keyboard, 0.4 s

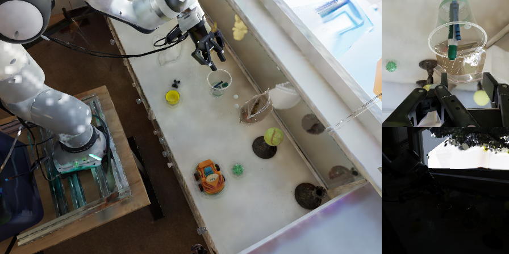R 100 694 561, 53 73 -44, 65 -1 76, 50. Camera 877, 0 91 40, 100 0 0

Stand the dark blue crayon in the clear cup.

> a1 x1
